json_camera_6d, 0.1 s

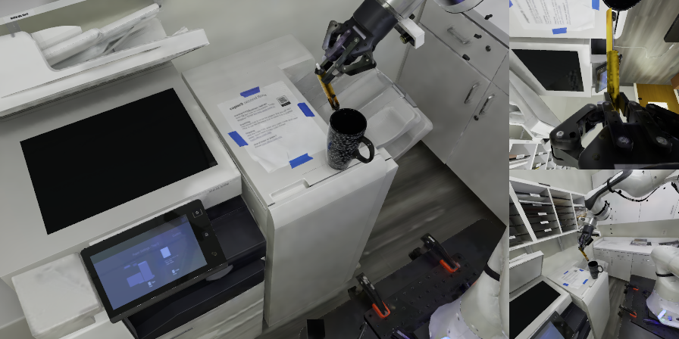R 141 -191 922, -61 66 44, 46 74 -48, 19. Camera 955, 0 -58 -82
{"arm": {"position": [0.141, -0.191, 0.922], "rotation": [0.645, 0.088, 0.759, 0.463, 0.744, -0.481], "gripper": 0.019}}

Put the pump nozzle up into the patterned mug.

{"arm": {"position": [0.170, -0.201, 0.915], "rotation": [0.574, 0.177, 0.799, 0.472, 0.726, -0.500], "gripper": 0.000}}
